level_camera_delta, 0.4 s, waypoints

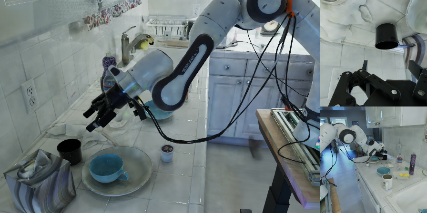R -243 456 717, -76 58 -28, 34 0 -94, 88. Camera 583, 0 48 88, 100 0 0

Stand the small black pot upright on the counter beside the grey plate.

R525492497501498497500
